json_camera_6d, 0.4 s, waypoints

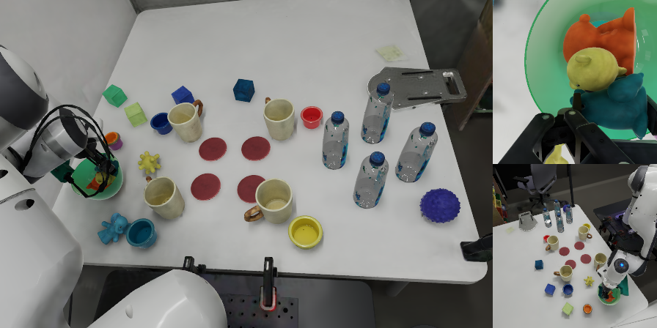R -430 7 1024, 15 46 88, -77 -50 39, 60. Camera 856, -17 -54 -83
{"arm": {"position": [-0.430, 0.007, 1.024], "rotation": [-0.617, 0.737, -0.276, -0.772, -0.499, 0.394], "gripper": 0.060}}

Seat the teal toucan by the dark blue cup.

{"arm": {"position": [-0.433, -0.009, 1.002], "rotation": [-0.617, 0.738, -0.272, -0.770, -0.496, 0.400], "gripper": 0.020}}
